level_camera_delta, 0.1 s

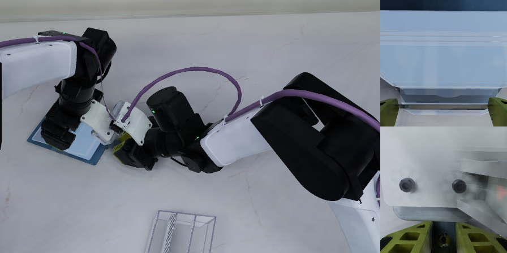R -145 696 445, -80 53 28, 32 -2 95, 22. L -255 684 490, -34 93 13, -34 0 -94, 85. Camera 710, 0 82 58, 100 0 0

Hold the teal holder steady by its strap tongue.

R500500500500500500495 L496500497499499500498
